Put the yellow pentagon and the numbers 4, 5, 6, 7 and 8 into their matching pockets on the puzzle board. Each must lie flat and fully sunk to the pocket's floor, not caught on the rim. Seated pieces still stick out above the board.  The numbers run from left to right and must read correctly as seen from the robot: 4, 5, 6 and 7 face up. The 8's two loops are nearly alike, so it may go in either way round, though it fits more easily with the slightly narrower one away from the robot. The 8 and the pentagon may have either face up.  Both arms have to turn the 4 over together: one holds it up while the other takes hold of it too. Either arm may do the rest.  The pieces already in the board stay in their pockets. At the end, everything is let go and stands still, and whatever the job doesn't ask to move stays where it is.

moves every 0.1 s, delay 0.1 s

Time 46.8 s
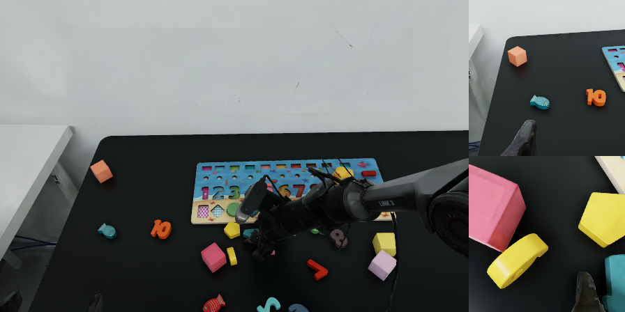C547 R501660343452584525545499589035 L438608293503531595600504495101

R500500500500500500473
R501500500500500500473
R501500500500500500473
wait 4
R498489501501500501490 L500493504502499498460
R496478503501500502490 L499485509503498496460
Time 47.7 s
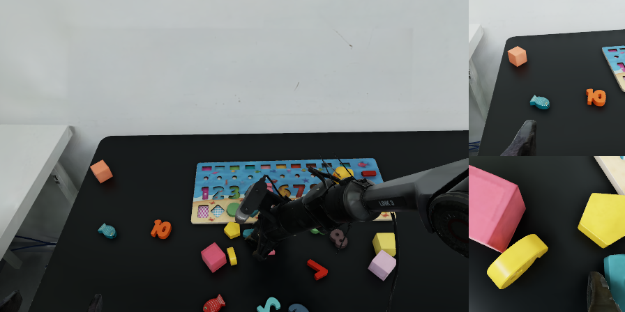C547 R501660343452584525545499589028 L438608293503532595600504495094

R496469503 L501476513506499492464
R496465503501499501490 L504468515508499490484
R497469500497503504490 L507462517510500487494
R499476498493509506490 L508460519510501486500
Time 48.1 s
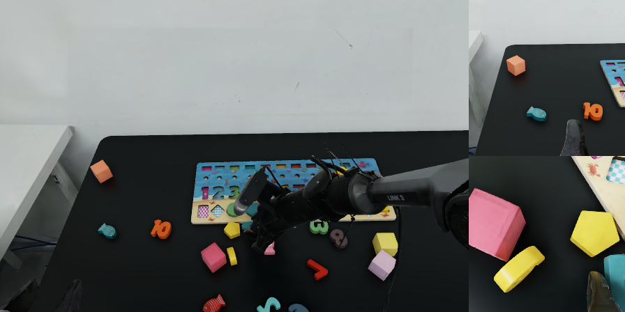C547 R501652344452584526546499589028 L438603296504528596600498497052

R499477495490514510490 L512461520510502485500
R500475493488517511490 L514462520510503485500
R502474492487518513490 L516465521509504485500
R502473492486519513490 L517467521508505485500
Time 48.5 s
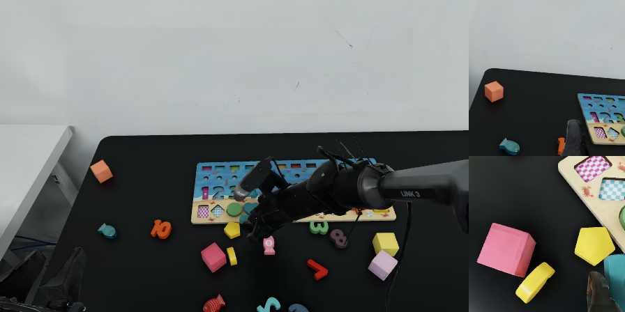C547 R500645342449582526557510582028 L442593302510518598598484493051

R503472492485519514490 L519468520507506485500
R503471491485519514490 L521470518506508486500
R504471491485519514490 L524472515506509487500
R504471490485518514490 L526474513505511487500
